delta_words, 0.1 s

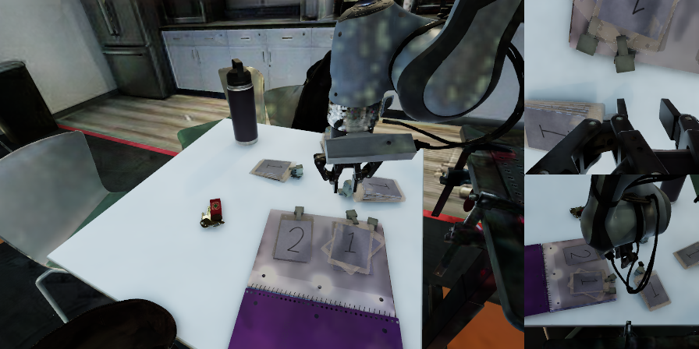R 157 384 436, 6 100 5, -100 5 7, 36. Camera 467, -5 61 79, 100 7 0

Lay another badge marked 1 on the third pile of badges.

R right 13 down 18 near 26 ccw 10 tipleft 1 close 1
